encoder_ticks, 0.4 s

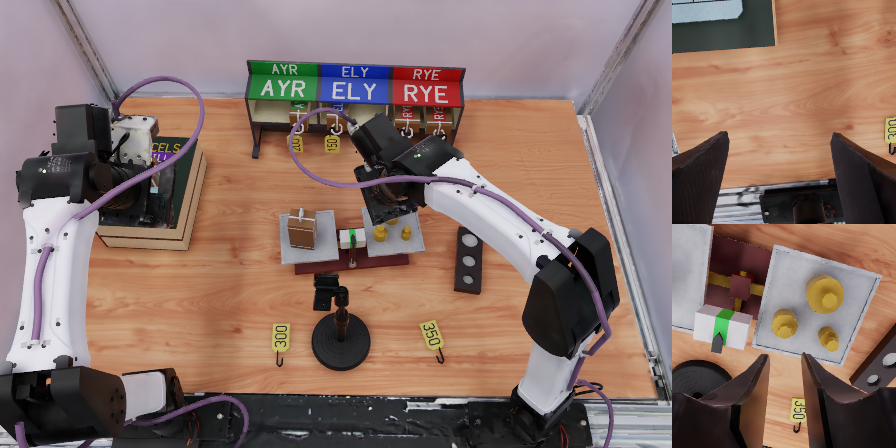R joints 40 104 93 -55 8 16, 326 -58 164, 43 14 -89, 37 -93 3, 25. L joints 7 73 81 -69 7 12, 268 329 247, 51 -5 -86, -12 -99 -1, 74. Camera -164 16 965, 50 1 -86, 2 -100 0
2498,3231,3109,1427,2141,2234,25,2128,2873,2969,1267,2125,2190,74

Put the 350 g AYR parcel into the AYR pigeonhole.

2498,3226,3108,1428,2138,2237,26,2128,2873,2969,1267,2125,2190,74
